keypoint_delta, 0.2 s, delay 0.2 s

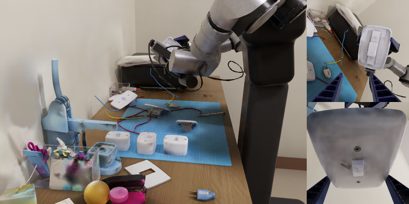R 66 181 1237, -44 -22 -87, 66 -74 -14, 82. L 76 214 1095, -17 14 98, 57 -80 21, 45. Camera 481, 0 33 94, 100 0 0

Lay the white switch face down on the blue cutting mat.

R503509476505447514444499535 L479493522515483496521479512
